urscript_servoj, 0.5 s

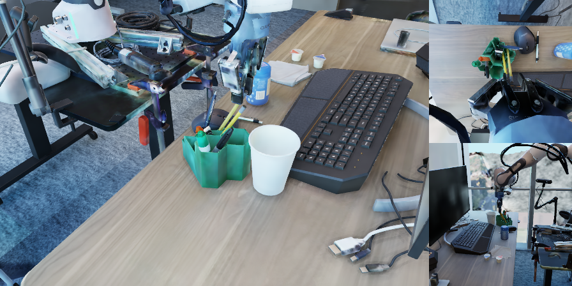R joints -10 36 -9 -95 6 129 -25, 648 -202 153, -3 1 -100, -7 100 1, 35. Camera 914 -705 476, -43 66 -61, 84 54 0
servoj([-0.1748, 0.6320, -0.1542, -1.6496, 0.0978, 2.2504, -0.4359])
rq_move(153)

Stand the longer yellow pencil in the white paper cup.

servoj([-0.1719, 0.6237, -0.1558, -1.6718, 0.0969, 2.2959, -0.4326])
rq_move(255)
